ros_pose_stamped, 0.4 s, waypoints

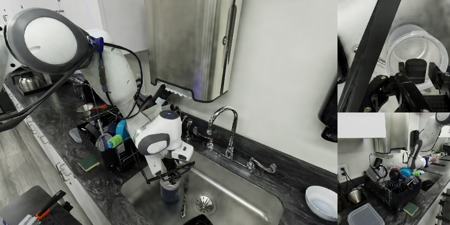R 521 -187 -32, 2 0 -100, 59 81 2, 39. Camera 77 -467 618, 73 47 -50, 53 -85 -3
pose: {position: {x: 0.5207, y: -0.1873, z: -0.0321}, orientation: {x: 0.308, y: 0.951, z: 0.005, w: 0.011}}
gripper: {position: 0.0391}

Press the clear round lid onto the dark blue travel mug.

pose: {position: {x: 0.5187, y: -0.1876, z: -0.0041}, orientation: {x: 0.308, y: 0.950, z: 0.009, w: 0.056}}
gripper: {position: 0.0396}
